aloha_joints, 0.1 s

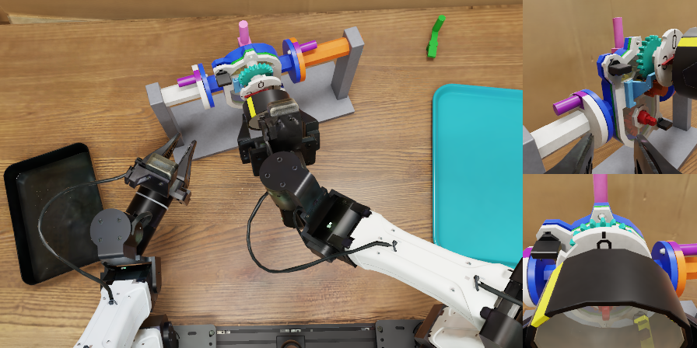R joints 52 87 53 15 38 13, 359 37 255, 95 21 -24, 22 -98 -1, 80. L joints 4 64 10 59 30 5, 319 182 240, 89 -45 9, -44 -89 -13, 26. Camera 30 42 908, 33 2 -94, -2 -100 -2
[0.065, 1.112, 0.168, 1.028, 0.530, 0.089, 0.28, 0.904, 1.527, 0.926, 0.256, 0.665, 0.228, 0.86]

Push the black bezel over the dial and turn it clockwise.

[0.065, 1.112, 0.168, 1.028, 0.530, 0.089, 0.29, 0.903, 1.520, 0.922, 0.260, 0.658, 0.231, 0.72]
